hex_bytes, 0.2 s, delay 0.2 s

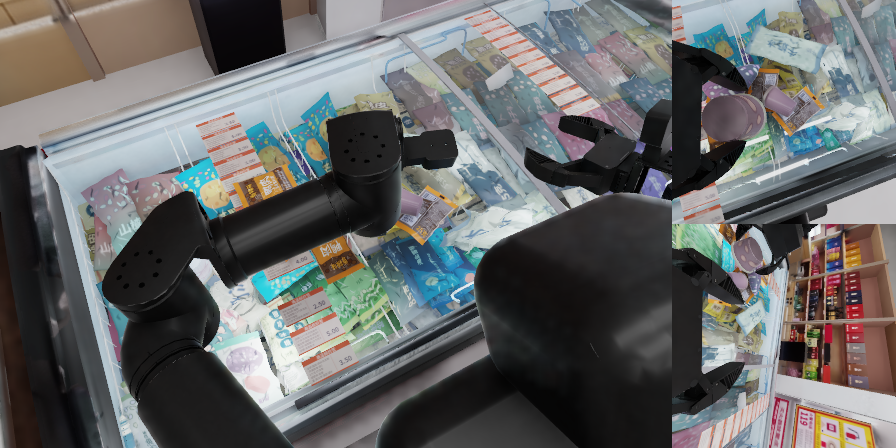R 334 585 523, -65 26 71, 74 0 67, 94. L 68 688 439, 11 98 13, 11 12 -99, 84. Camera 757, 0 86 51, 100 0 0

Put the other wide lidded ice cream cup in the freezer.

80080080080080080000074A8327127EB7F17C32EC
